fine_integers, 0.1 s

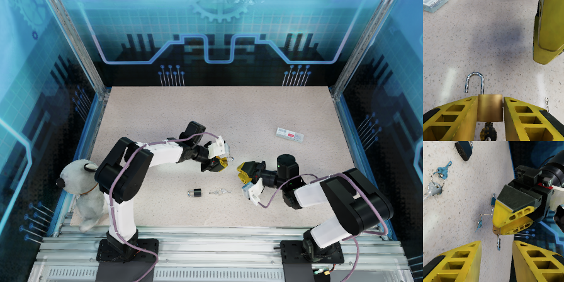R 260 -78 90, 40 86 -33, 30 22 93, 28. L 309 -18 70, 4 -78 -62, -100 -6 2, 23. Camera -166 19 938, 55 1 -83, 1 -100 -1
25956,-7832,9044,7404,23366,17249,2758,30898,-1789,7003,17460,-16178,8226,2344

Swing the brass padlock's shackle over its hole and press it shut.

26036,-7461,9818,6358,22924,17551,2634,29359,-1358,8492,14689,-17294,7184,0
